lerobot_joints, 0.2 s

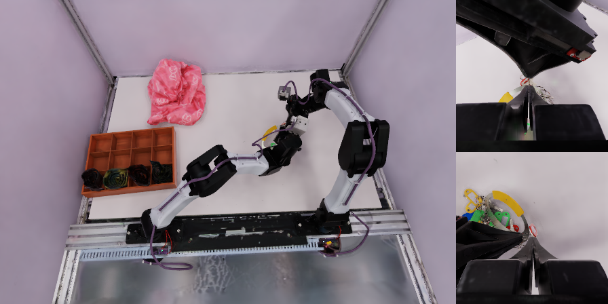R joints 1 107 85 -52 -38 -66, 395 -218 111, 21 62 -75, 95 -30 1, 2. L joints -65 138 96 30 -46 3, 369 -208 98, 94 -32 -14, -35 -92 -19, 2. Camera -177 47 947, 47 -2 -89, -5 -100 0
{"right_j1.pos": 1.1, "right_j2.pos": 107.0, "right_j3.pos": 85.2, "right_j4.pos": -52.1, "right_j5.pos": -38.0, "right_j6.pos": -65.8, "right_grip.pos": 2, "left_j1.pos": -65.3, "left_j2.pos": 138.4, "left_j3.pos": 96.3, "left_j4.pos": 30.4, "left_j5.pos": -45.8, "left_j6.pos": 2.6, "left_grip.pos": 2}

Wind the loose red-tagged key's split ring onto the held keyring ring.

{"right_j1.pos": 0.8, "right_j2.pos": 106.5, "right_j3.pos": 85.4, "right_j4.pos": -54.2, "right_j5.pos": -33.5, "right_j6.pos": -64.5, "right_grip.pos": 0, "left_j1.pos": -65.2, "left_j2.pos": 138.6, "left_j3.pos": 96.0, "left_j4.pos": 29.8, "left_j5.pos": -45.9, "left_j6.pos": 2.2, "left_grip.pos": 0}
